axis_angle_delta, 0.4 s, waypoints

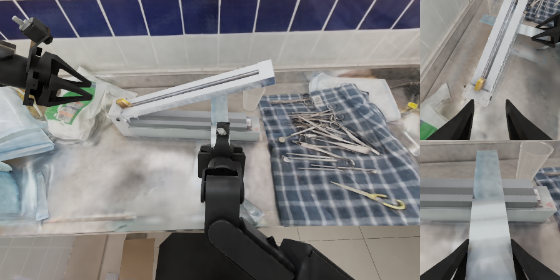R 452 2 71, 83 -2 -56, -2 -100 0, 49. L 517 301 213, 27 -68 -68, -93 -37 0, 39. Base. Camera 220 24 503, 51 1 -86, 1 -100 -1

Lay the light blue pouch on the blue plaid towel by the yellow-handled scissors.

right position: -0.9 0.2 1.4; rotation: -0.32 0.66 0.68 3.1; gripper: 4.4
left position: 0.0 -0.1 0.0; rotation: 0.36 -0.04 -0.93 0.1; gripper: 4.0
base: 0.0 0.0 0.0
